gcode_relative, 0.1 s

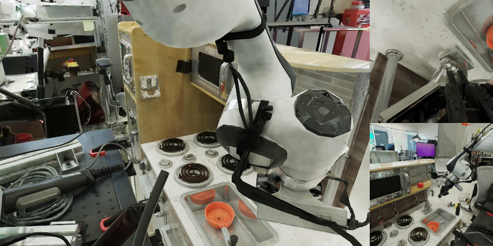R 669 -118 127, 34 43 -83, -81 59 -2, 9. Camera 295 -485 534, 31 85 -42, 94 -34 0

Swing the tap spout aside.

G91 G1 X2.6 Y-1.4 Z1.3 A0.5 B-0.3 C-0.7 S8.9
